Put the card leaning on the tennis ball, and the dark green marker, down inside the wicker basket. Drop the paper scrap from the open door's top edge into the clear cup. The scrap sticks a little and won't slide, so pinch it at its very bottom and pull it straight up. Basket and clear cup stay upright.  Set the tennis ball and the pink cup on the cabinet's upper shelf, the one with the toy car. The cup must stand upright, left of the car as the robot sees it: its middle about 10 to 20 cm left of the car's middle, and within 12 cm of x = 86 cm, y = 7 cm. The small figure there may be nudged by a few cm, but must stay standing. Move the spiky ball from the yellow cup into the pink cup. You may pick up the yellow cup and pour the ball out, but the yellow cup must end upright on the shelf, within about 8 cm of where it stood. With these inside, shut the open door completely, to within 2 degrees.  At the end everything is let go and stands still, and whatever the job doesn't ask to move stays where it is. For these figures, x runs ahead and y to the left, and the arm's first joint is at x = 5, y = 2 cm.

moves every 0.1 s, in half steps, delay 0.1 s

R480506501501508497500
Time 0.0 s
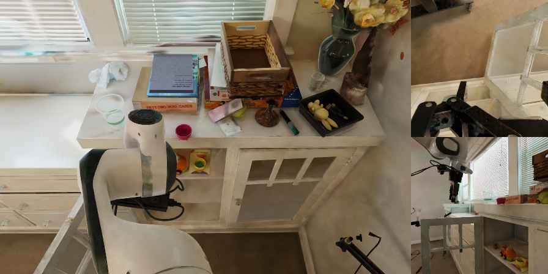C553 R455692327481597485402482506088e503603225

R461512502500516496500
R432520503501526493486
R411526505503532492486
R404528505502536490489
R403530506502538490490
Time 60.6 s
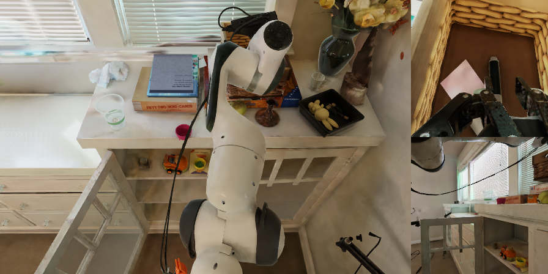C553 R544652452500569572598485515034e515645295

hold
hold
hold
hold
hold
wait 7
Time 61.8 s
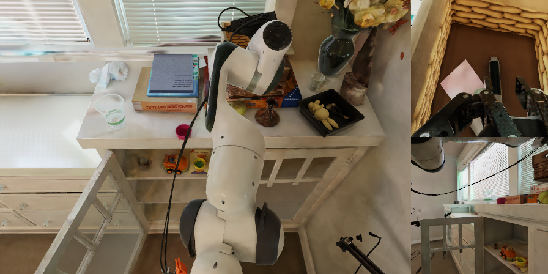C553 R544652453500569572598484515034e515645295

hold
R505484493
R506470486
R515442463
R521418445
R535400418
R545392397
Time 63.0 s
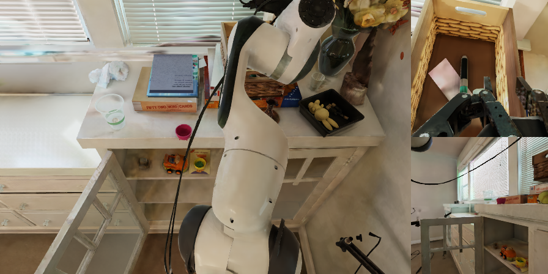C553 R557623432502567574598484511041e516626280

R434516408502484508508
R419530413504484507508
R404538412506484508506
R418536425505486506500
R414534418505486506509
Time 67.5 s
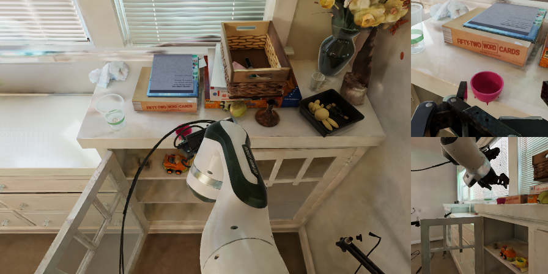C553 R492674386456535583588500547088e517604231

R485548465495496498500
R485546465495496498500
R485544465495496498500
R485546465495496498500
R484540468495498498500
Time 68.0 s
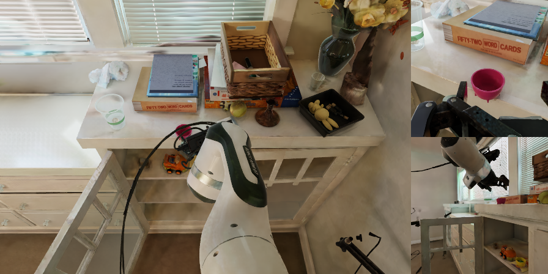C553 R492677385456536582588499547088e517604232

R489526474
R494510483
R499496489
R504490494
R505492497
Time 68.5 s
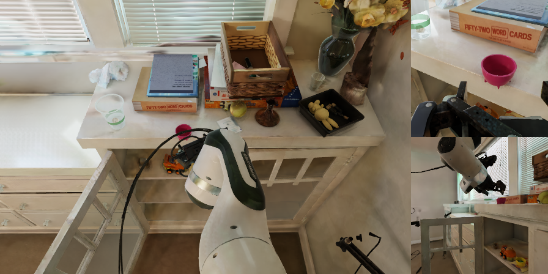C553 R490681382455537581587500549088e517605231

R504496498
hold
hold
R499504503
R501504502
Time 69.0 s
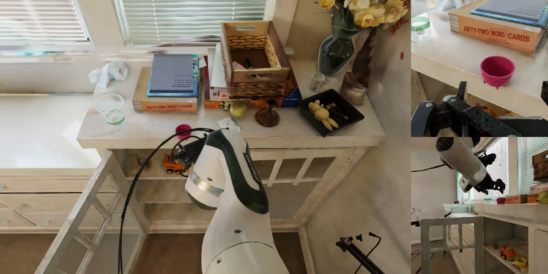C553 R490680381455537582588500548088e518605230

R502502504
R502502504
R502502504
R502502504
R502502504
R502502504
R502502504
R502502504
R502502504
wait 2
R502498504
R502496504
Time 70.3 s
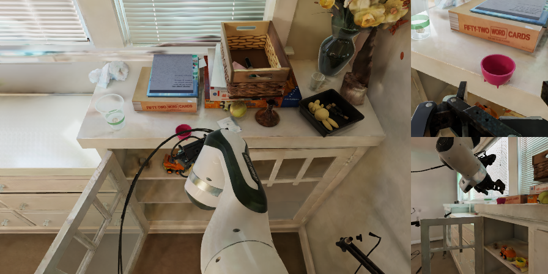C553 R490681381456538581588500548088e518605231

R502496504
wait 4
R493508513
R487514527
R476522546
R467526559
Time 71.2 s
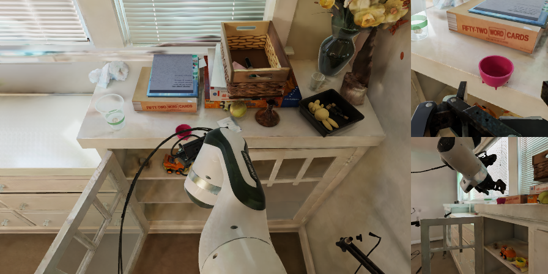C553 R490681384456538582588500547088e515605233

R464528563
R471524550
R473520545
R477514538
R479508535
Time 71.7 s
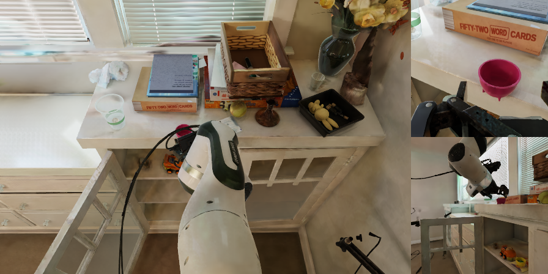C553 R485686392457539581588500547088e508605242

R481506530
R482504527
R485502519
R484500517
R484500517
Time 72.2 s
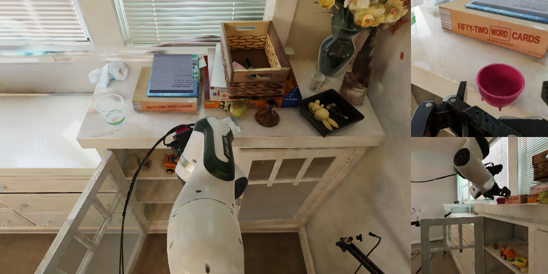C553 R484688396457539581588499547088e504606246

R482502518
R483502515
R486500512
R487498506
R488496504
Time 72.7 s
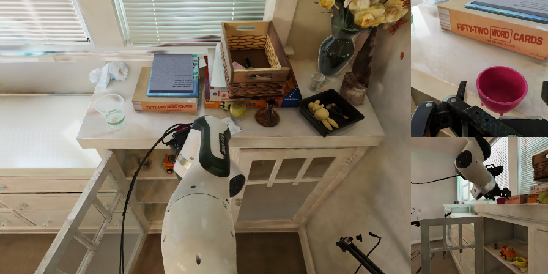C553 R483689398457539581588498547088e502606248

R490494503
R490494503
R492496502
R496498500
hold
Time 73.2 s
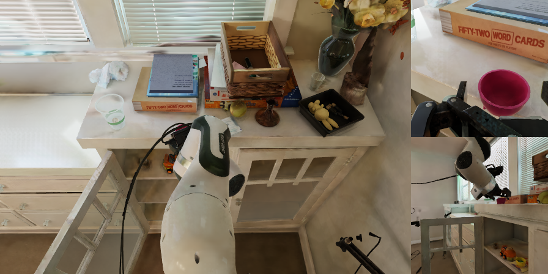C553 R482688398456537582588500548088e502607249

hold
hold
R499502498500500500460
R499502498500500500460
R499502498500500500460
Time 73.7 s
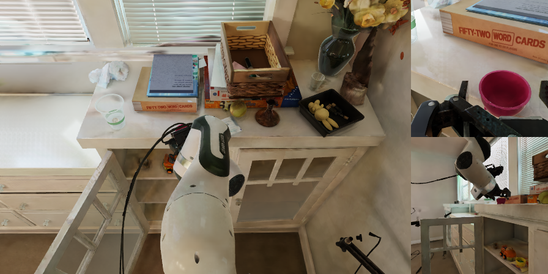C553 R482688398456537582588500548075e501607249

R499500498500500500460
R500500500500500500460
R500500500500500500460
R500500500500500500460
R500500500500500500460
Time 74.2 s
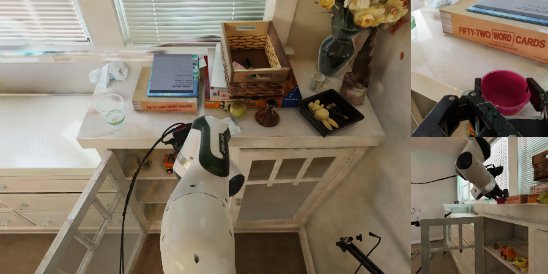C553 R482688398456537582588500548057e502606248

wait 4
R504492494
R505484488
R504480469
R504476449
R494496425500496500490
R482516406
R472532395499494498490
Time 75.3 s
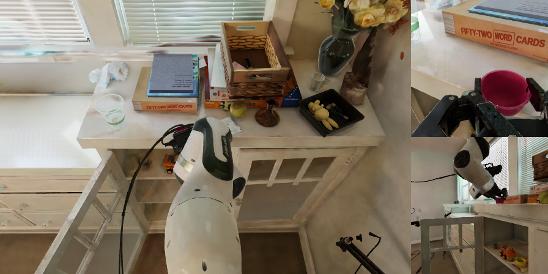C553 R481688394455537581588501548057e504606245

R478526415
R470548421498494496490
R463560431498494496490
R460562442500494496490
R454568458501494497490
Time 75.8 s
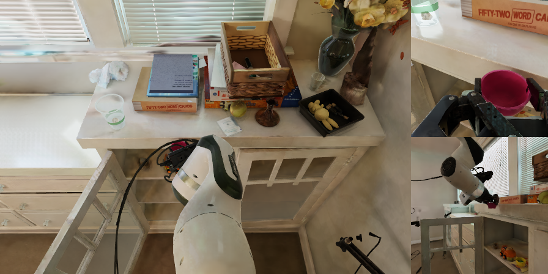C553 R476697382454537580587501550057e507605242

R453574477501494497490
R453582490501494497490
R464566496500494496490
R462572501500494496490
R460576504500494496490
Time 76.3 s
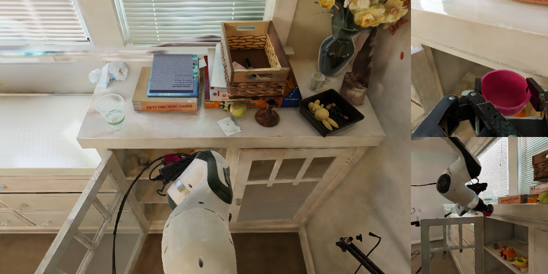C553 R469709380451537579585502552057e502606247

R454584507500494496490
R464570504500496496490
R462576508500496496490
R459578512500496496490
R455584513500496496490
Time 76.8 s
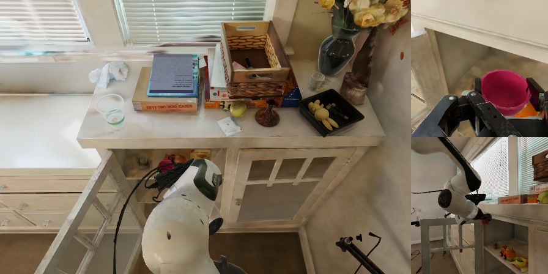C553 R462721381450536578584502554057e493610255

R463570512500496496490
R461574515500494496490
R458578519500494496490
R453584521500494496490
R462570517500496496490
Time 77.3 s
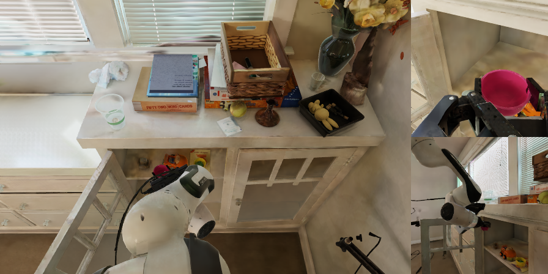C553 R456734383448536577583501556057e483616264

R460574522498496496490e462548553
R458576528e463552556
R454580534499496498490
R470564529
R468568534
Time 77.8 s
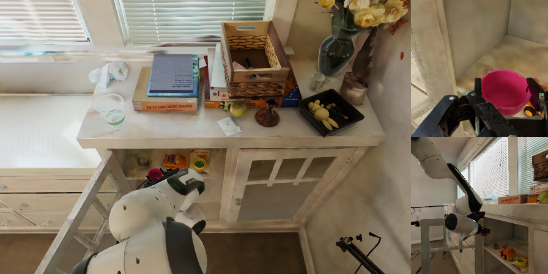C553 R448746386446537576582501557057e475624272

R464570540499496498490
R457576548
R466562539
R463566543499496498490
R462568548
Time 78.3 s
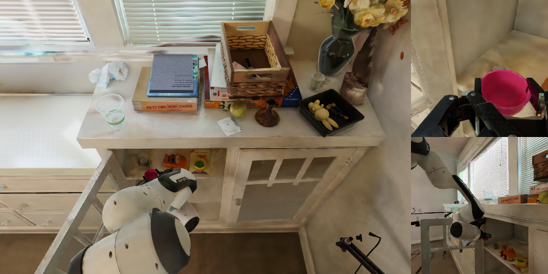C553 R441757392445537575580499559057e469634279

R457572557e495576556
R467562546e505562551
R469568549496498502490
R469570554
R462574562
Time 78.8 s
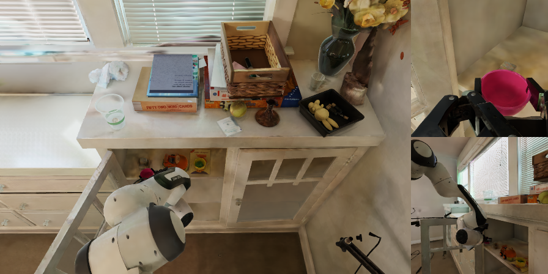C553 R434766399443536574579499561057e466645286

R466562548
R465564551495500498490e509572540
R465562551493500499490e515572539
R471554553495502498490
R475548553
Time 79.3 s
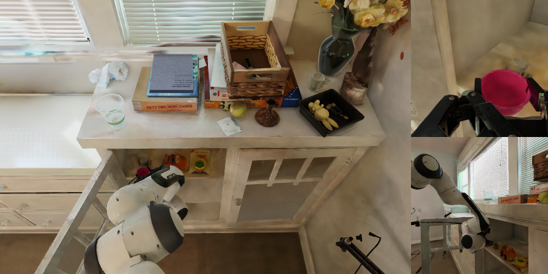C553 R427776407442536573578499563057e465657292

R479542547
R480536541e523552529
R482530536e527544527
R492522529
R497518526
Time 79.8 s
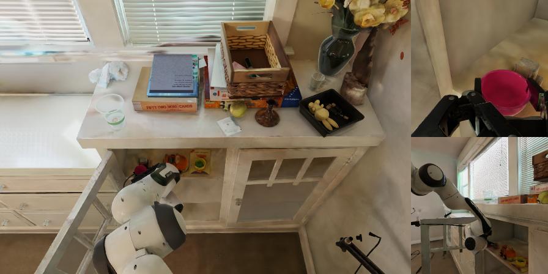C553 R422781412442536573578500562057e465665295

R498518523
R495518521
R493518517e527522518
R492518515e530522519
R496516518
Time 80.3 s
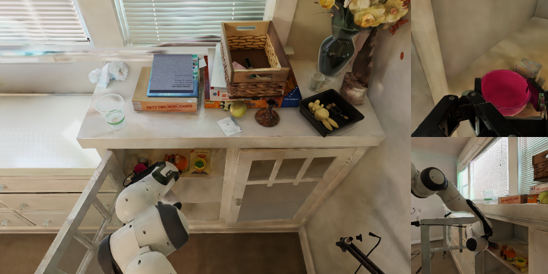C553 R421783414442536573578500562057e467668296

R502512517
R503510514
R503508510
R501506506
R503506505
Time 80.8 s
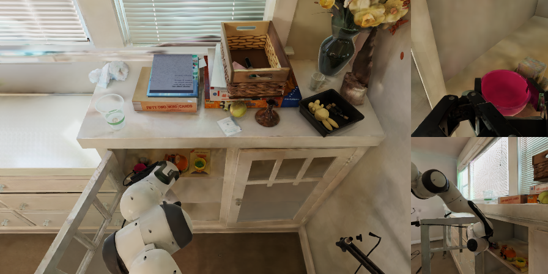C553 R421784416442536574579500562057e469670298

R503506505
R503504505
R503502505
hold
hold
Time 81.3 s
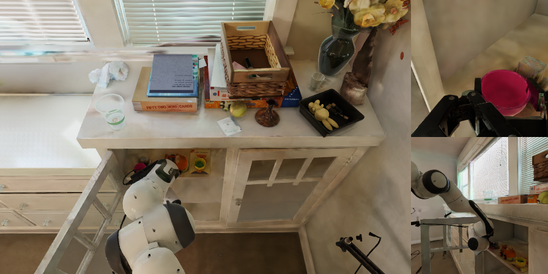C553 R421784417443538573579499562057e470670298

R498502496
R498502496
hold
hold
hold
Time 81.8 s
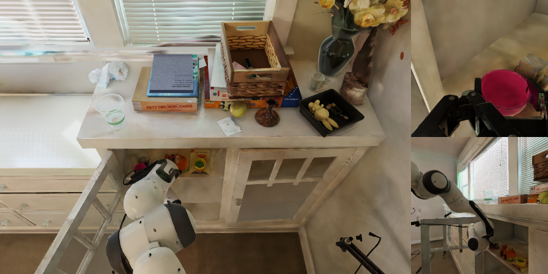C553 R421785417443538573579499562057e470671299

hold
R499498498500500500516
R499498498500500500516
R499498498500500500516
R499498498500500500509
hold
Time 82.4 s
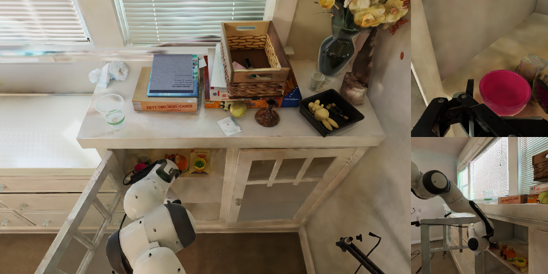C553 R421785417443538573579499562073e470670298

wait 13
R508492489
R514488479
R531474460
R542462445
R557452436e541406488
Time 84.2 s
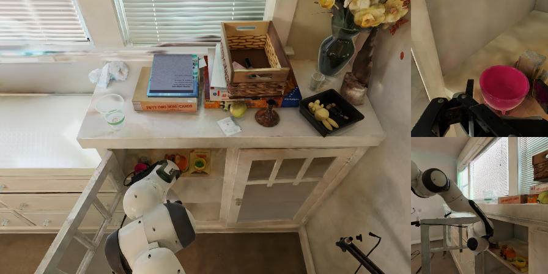C553 R424784413443539572579499562073e471666298

R566446431502502504500e551400486
R580450442502506504505
R589456455503510505505
R588462465504512504500
R588470474504514504500
